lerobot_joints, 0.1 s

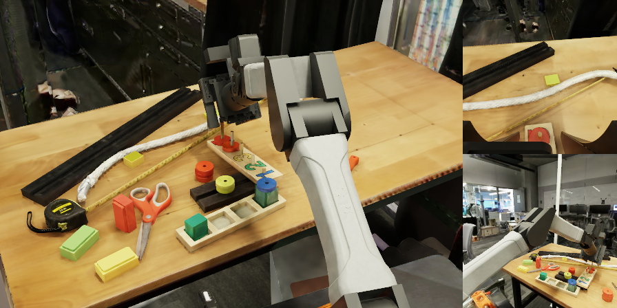R joints -6 153 126 -11 -11 -6, 664 -40 61, 79 11 -60, 11 -99 -3, 62. Camera -289 263 669, 78 -26 -57, -32 -95 0
{"j1.pos": -5.8, "j2.pos": 153.2, "j3.pos": 126.4, "j4.pos": -11.1, "j5.pos": -11.1, "j6.pos": -5.9, "grip.pos": 84}

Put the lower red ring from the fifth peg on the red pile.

{"j1.pos": -5.9, "j2.pos": 156.5, "j3.pos": 128.0, "j4.pos": -10.5, "j5.pos": -13.0, "j6.pos": -6.7, "grip.pos": 84}
